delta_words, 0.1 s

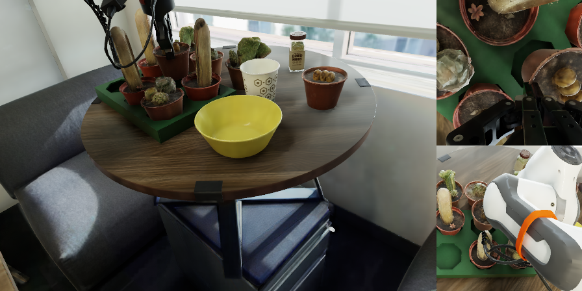R -149 246 739, -2 98 22, -8 -22 97, 4. Camera 379, -7 59 80, 99 11 0

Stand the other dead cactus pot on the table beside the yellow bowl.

R left 8 up 46 near 36 tipaway 0 close 4
